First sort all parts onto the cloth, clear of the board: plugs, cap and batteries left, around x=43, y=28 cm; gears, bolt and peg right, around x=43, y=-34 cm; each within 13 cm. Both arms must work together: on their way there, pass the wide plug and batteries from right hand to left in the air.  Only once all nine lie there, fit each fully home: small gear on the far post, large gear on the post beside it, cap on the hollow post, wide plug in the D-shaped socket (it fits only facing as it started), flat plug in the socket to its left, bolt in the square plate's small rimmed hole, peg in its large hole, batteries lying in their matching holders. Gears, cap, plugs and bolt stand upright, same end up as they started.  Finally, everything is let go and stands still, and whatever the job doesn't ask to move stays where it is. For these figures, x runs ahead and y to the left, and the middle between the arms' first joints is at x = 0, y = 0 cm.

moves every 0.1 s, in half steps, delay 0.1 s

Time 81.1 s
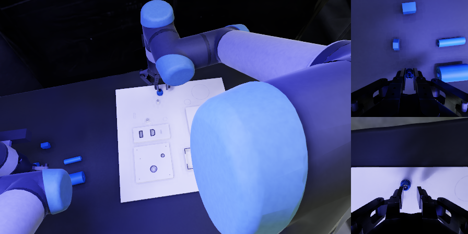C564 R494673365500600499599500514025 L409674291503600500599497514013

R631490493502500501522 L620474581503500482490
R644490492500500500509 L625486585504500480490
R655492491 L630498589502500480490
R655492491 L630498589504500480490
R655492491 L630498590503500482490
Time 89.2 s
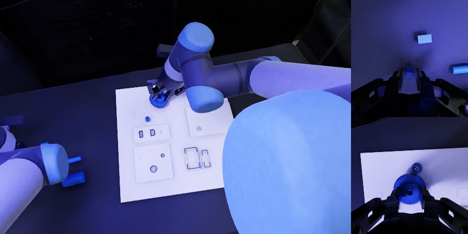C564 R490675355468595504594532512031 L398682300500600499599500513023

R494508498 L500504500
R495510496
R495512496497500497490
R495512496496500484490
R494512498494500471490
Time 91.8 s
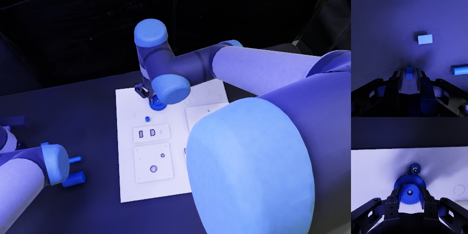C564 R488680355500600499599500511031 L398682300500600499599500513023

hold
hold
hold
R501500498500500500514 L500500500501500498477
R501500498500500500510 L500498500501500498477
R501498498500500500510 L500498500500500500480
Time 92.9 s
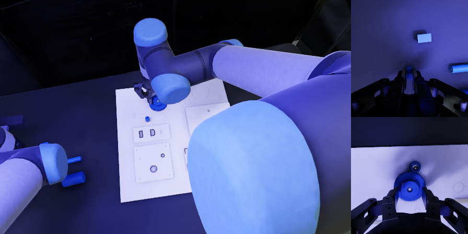C564 R488677354501600498599499511041 L399679300501600499599499513009

R548446493501498502487 L583450531498500491491
R574466489501498502487 L609470541498500487491
R615486478501498502487 L638488549496500484491
R633490473 L645492551496500484491
R649494469 L649496552494500484491
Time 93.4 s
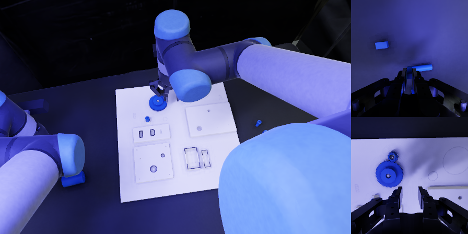C564 R506671350500600498599500512028 L423673308510599497599491514009

R649494469 L649498552496500484491
R651494468504498501500 L649498552495500482491
R651494468 L652498551497500482491
R651494468 L646500549494500484491
R651496469 L642504548496500484491
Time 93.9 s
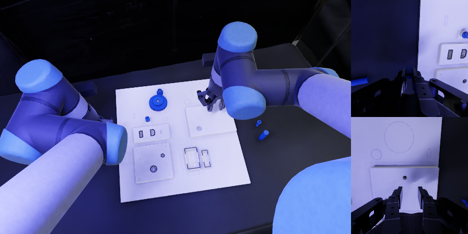C564 R540671342500600499599500513028 L456673319523597493597478514009

R645496470 L615518540495500488491
R638500470 L593528532497500489491
R607510475502498501500 L551524519
R582520483 L526512510
R542518493 L507502504
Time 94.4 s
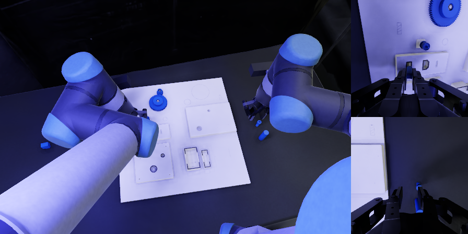C564 R568672335499600499599501514028 L474677325529595491595472515009

R521510498 L505500504
L503500503
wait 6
R498506501 L500502500
R498514501 L501504498
R498528501 L499508498
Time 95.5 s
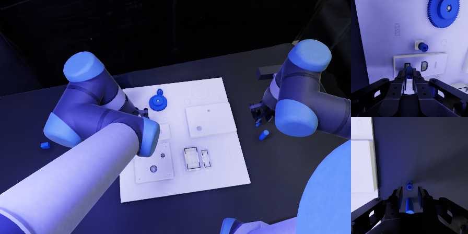C564 R570675335499600500599501514028 L474677326530595491595472515009

R500538500 L499510498
R500532500 L497510497
R500522500 L497508497
R498508499 L494504498
R498504499 L494504500
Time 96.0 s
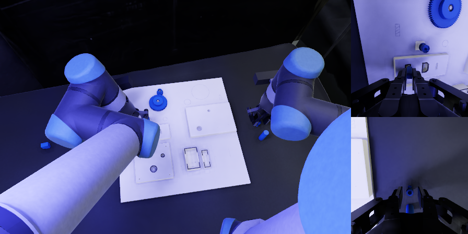C564 R570680335499600500599501514028 L474679326530595491595472515009

L494502500501500502491
L494502500501498504491
L496504501504498516491
L498504499506500523491
L500504500509500528491
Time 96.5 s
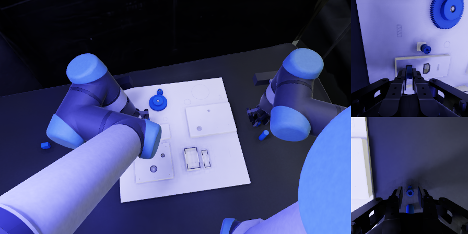C564 R570680335499600500599501514028 L474679326523597493597478515009

L500506500507500525491
L501504498507500527491
L502502499509500528491
L501504496508500523491
L501504496506500516491
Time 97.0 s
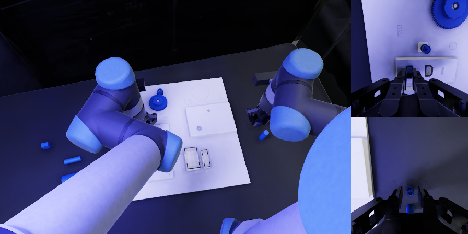C564 R570680335499600500599501514028 L475680326505600498599496514009

L501504498502500507491
L501502498
hold
hold
hold
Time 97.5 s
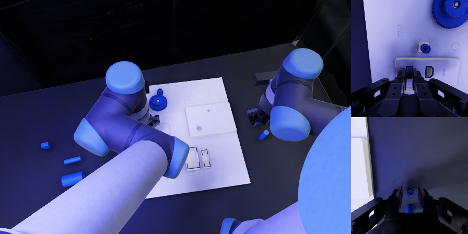C564 R570681335499600500599501514028 L475681326500600500599500514009

hold
R500498500501500498472 L499500498500500500514
R500498500501500498472 L499500498500500500510
R502498501500500500473 L498500499500500500510
R502500501500500500488
R500488500500500500488 L500488500
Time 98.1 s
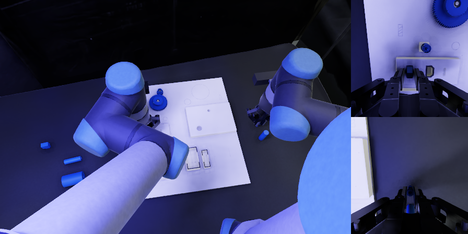C564 R570680335500600500599500514012 L475681325500600500599500514019

R498476499500500500488 L500476500
R478452491499500504490 L496456501500502500500
R458436486500500508490 L493444502500506500500
R419440472498500514490 L465452498500520500508
R394456463498500520490 L441470495501534498508
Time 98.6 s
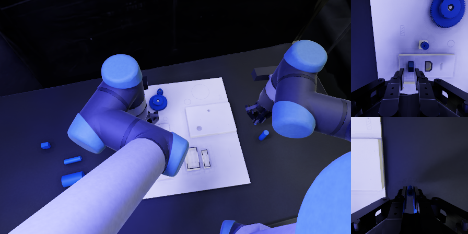C564 R563670333495600499599505514012 L473672325500600499600500510020

R366480454497500524490 L397490488501558498507
R356490449496500526490 L373496485500572500500
R351500446495500526490 L349500481500584500500
R352500444495500526490 L345500481500586500500
R352502444496500526490 L343500481500588500500
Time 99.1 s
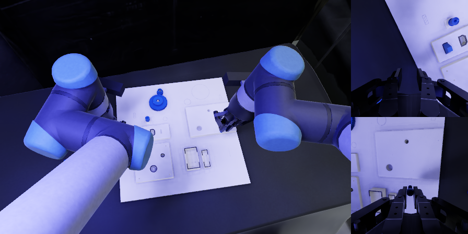C564 R532667322476597496596524514012 L446671321500600499590499456027

R352502444496500528490 L343498481502588501500
R357516447496500526490 L346498479502586501500
R361530448495500526490 L344500479500586500500
R390544457496500520490 L366510481500574500500
R417546465495500515490 L385520487500564500500
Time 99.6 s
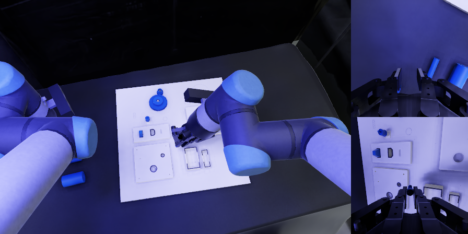C564 R503670312459591495590541513012 L415671317500600500548500412027

R458534481498500508490 L428524491500540500500
R479520487 L453520497500524500500
R497508495 L484512499500508500500
R500506494 L491506502
R501504496
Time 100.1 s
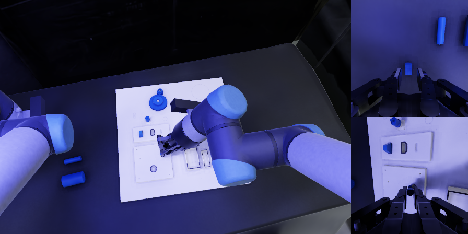C564 R495675309454589494588546513012 L402675316500600500524500403027

R501504496
R501504498
hold
hold
R502504499 L499506502
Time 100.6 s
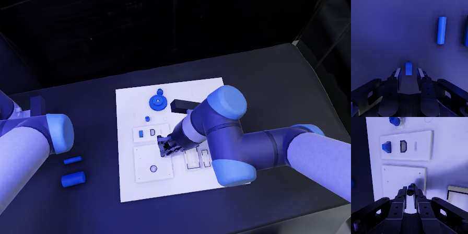C564 R495675309454589494588546513012 L402675316500600500524500403027

R502506499501502498490 L499514502
R502510499 L499528502
R502514499 L500538500
R502512499 L501534498
R502508499502500501490 L501524496
R502504499 L501510496
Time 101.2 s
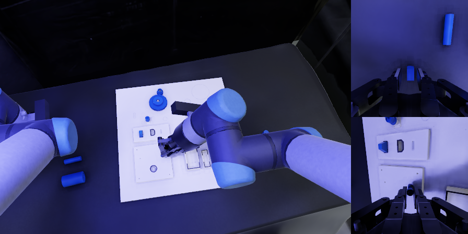C564 R495677308455589495588545512012 L402681316500600500524500403027

R504502499 L501506496
R504504499 L501502496
R504506499499500496490 L501502496
R501504498501500484490
R499502498502500471490
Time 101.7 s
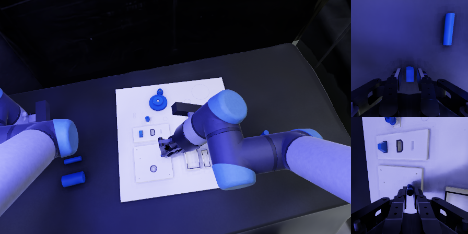C564 R495678308457590495589544513012 L402682316500600500524500403027

R497502497504500464490
R497504497504500464490
R495504496504500464490
R495504496503500463490
R495506496503502463490
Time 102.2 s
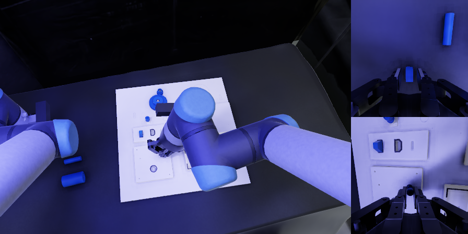C564 R494678308482598499597518514012 L402682316500600500524500403027

R495506496504502466490
R497508497503500476490
R499510498501500484490
R501510498498500493490
R501508498
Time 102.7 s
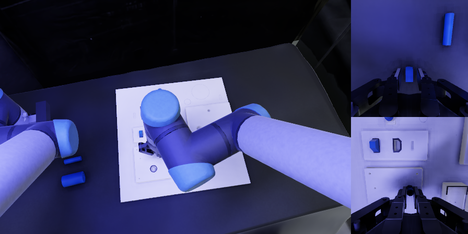C564 R492679308500600501599500514012 L402682316500600500524500403027

R501504498
hold
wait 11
R502502499501500498514 L500500500500500500473
R502500499501500498510 L500500500500500500473
R501500498500500500510 L500500500500500500476
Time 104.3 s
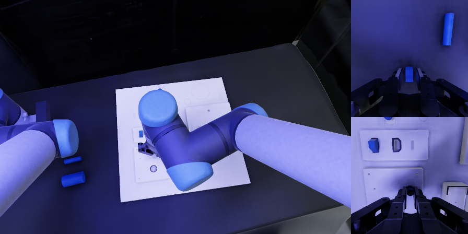C564 R493679308500600501599500514019 L402682316500600500524500403011

R501500498 L500500500500500500489
R500488500 L500488500500498500488
R502476501 L500476500500498500488
R508450502 L522450504498488499490
R515430506 L543430509496478499490
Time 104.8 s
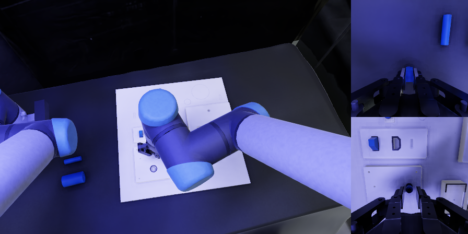C564 R493676307500600500599500514022 L402679315500600499526499403011

R545432516502500501510 L587430517493456496490
R573446522502500501510 L613442519492442493490
R615472528502500501509 L641470523488428492490
R635484531 L650484523488424492490
R651496532 L655496527488422492490
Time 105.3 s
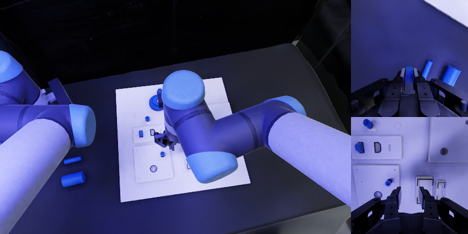C564 R508667311500600500599500514031 L424668318505600493561491421011

R651496534499500502500 L655498525488422492490
R653496533 L657500526486422492490
R651496532 L658500524486422492490
R652496530 L655504525486422492490
R652496530 L651510526488424492490
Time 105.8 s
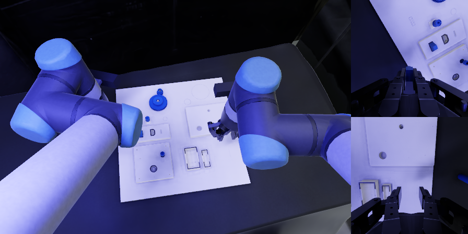C564 R546667319500600500599501514031 L463668324518598489596480478011

R640500529 L627530523490436493490
R626506527 L605546519492448493490
R588514520 L561548512495470496490
R560518516 L536540506497482497490
R526512510 L510522503
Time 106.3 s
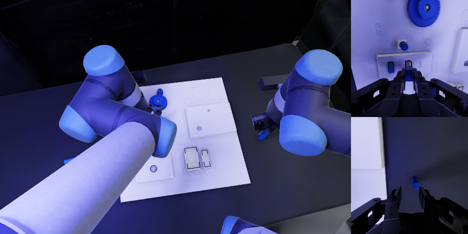C564 R570668323499600500599501514031 L483675327525596492596476514011

R511504505 L504512501
hold
hold
hold
hold
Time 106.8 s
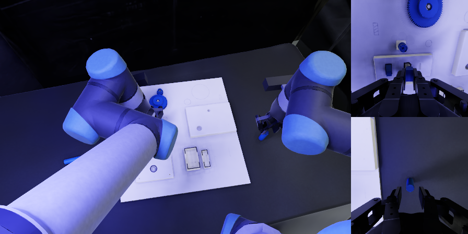C564 R572670324499600500599501514031 L484677327526596492596476516011

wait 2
R500506500 L499502502
R500514500 L500504500
R500530500 L500508500
R500542500 L501510498
R500546500 L498510499
R499542498 L498506499
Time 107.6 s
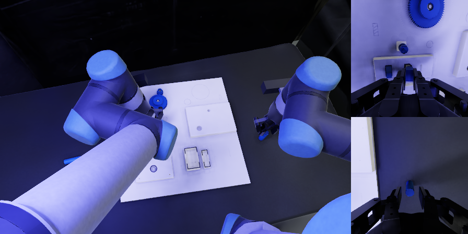C564 R572675324500600501599500514031 L484678327526596492596476516011

R499526498 L496502501
R499516498 L498500501
R499506498 L495502503499502502490
R499504498 L497502503
L499502502503502511490
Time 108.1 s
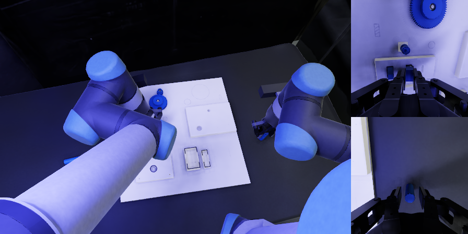C564 R572679324499600500599500514031 L483679327525596491596476515011

L500502500507500519490
L500502500509500526490
L502502501508500523490
L502502499508500523490
L502502499509500526490
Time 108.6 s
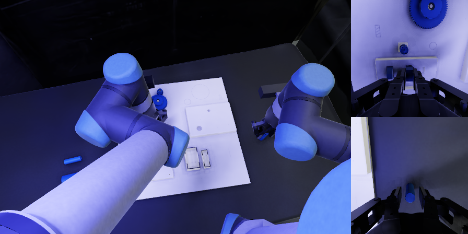C564 R572679324499600500599501514031 L484679327512599495598489514011

L501502498508500521490
L501504498506500516490
L501504498502500507490
L501504498
hold
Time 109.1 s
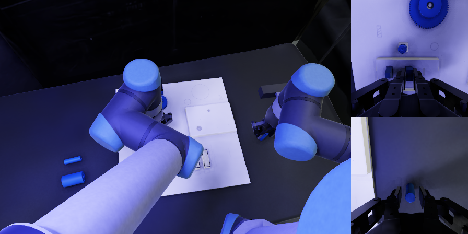C564 R572679324499600500599501514031 L484681327500600500599500514011

hold
hold
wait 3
R500500500498500499469 L500500500500500500514
R500500500498500499469 L500500500500500500510
R502498501500500500470 L500500500500500500510
